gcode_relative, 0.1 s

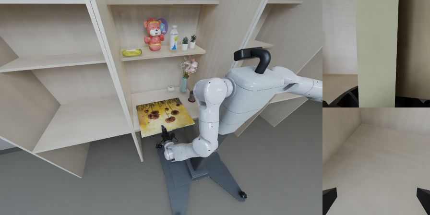R 358 -413 204, 74 31 -60, 37 -93 -1, 89. L 210 382 9, 100 4 0, 0 0 -100, 16. Camera -359 535 821, 70 -18 -69, -25 -97 0

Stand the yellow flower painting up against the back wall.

T2 G91 G1 X-0.1 Y-0.3 Z5.4 A-1.1 B-0.7 C0.1 S0.0
